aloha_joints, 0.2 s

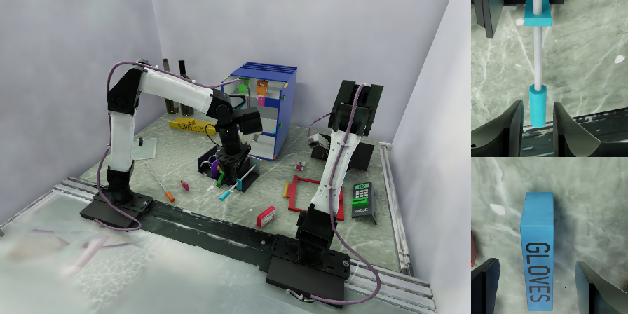R joints -8 123 93 -63 -13 -105, 396 -359 33, -2 23 -97, 99 10 0, 49. L joints -65 106 83 -56 -8 -52, 159 -25 93, 20 -11 -97, -21 -98 6, 19. Camera -447 -266 627, 77 29 -58, 35 -94 0
[-1.130, 1.858, 1.441, -0.970, -0.148, -0.900, 0.21, -0.147, 2.150, 1.616, -1.103, -0.227, -1.836, 0.57]

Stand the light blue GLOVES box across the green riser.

[-1.130, 1.858, 1.441, -0.970, -0.148, -0.900, 0.22, -0.139, 2.152, 1.611, -1.094, -0.237, -1.828, 0.57]
